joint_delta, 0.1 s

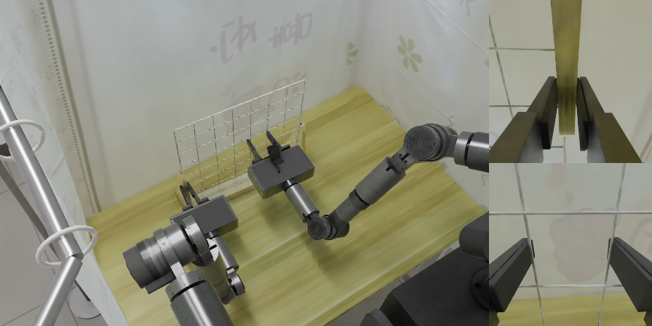R joints -26 112 121 52 6 -88 -38, 661 -4 204, 100 -6 0, -6 -100 0, 52. L joints -6 91 84 -98 2 90 7, 657 226 153, 100 -7 -3, 7 100 0, 12. Camera -58 478 1364, 48 -29 -83, -52 -85 0

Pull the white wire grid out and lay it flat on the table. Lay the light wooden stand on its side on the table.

R508499503509502498498483 L500500500500500500500488
